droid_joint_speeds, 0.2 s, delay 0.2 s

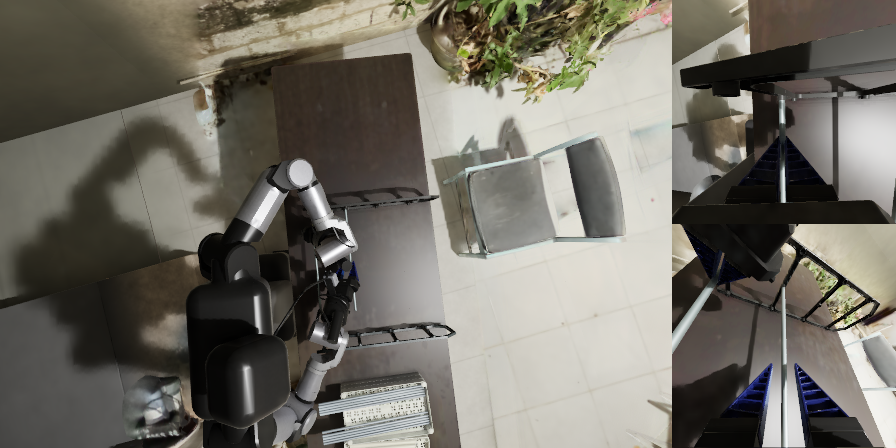R joints -26 -21 52 -105 -32 39 -133, 310 155 94, 28 82 -50, 89 -3 45, 33. L joints -55 68 -71 -121 75 95 -67, 191 298 88, -29 34 -89, 95 0 -31, 8. Camera 277 219 1428, 0 6 -100, 100 -10 -1

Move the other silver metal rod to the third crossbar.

[-0.17, -0.01, 0.17, 0.13, 0.09, -0.14, 0.24, 0.73, 0.00, 0.00, 0.00, 0.00, 0.00, 0.00, 0.00, 1.00]
